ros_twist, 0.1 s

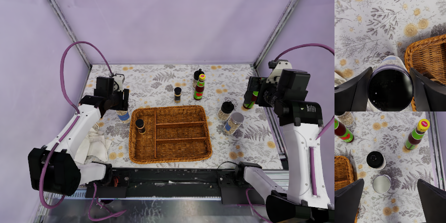R 271 -336 304, 80 -8 -59, -10 -99 0, 85. L 327 254 161, 65 -10 -75, -15 -99 0, 58. Camera -121 12 855, 50 2 -86, 1 -100 -2

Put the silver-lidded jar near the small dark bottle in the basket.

right_twist: {linear: {x: 0.000, y: 0.000, z: 0.000}, angular: {x: 0.00, y: 0.00, z: 0.00}}
right_gripper: {position: 0.085}
left_twist: {linear: {x: 0.000, y: 0.000, z: 0.000}, angular: {x: 0.00, y: 0.00, z: 0.00}}
left_gripper: {position: 0.043}
